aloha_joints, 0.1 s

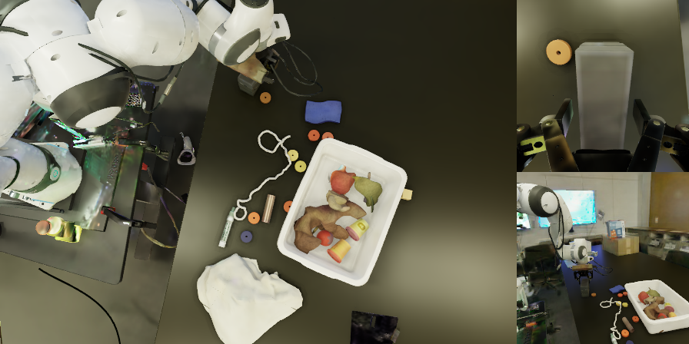R joints 28 48 15 -102 -22 147 -14, 472 438 86, 0 0 -100, -94 33 0, 70. Camera 568 -47 1139, -3 15 -99, 98 18 0
[0.483, 0.837, 0.268, -1.772, -0.378, 2.565, -0.248, 0.79]

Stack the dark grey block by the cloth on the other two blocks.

[0.460, 0.751, 0.297, -1.813, -0.356, 2.518, -0.253, 0.91]
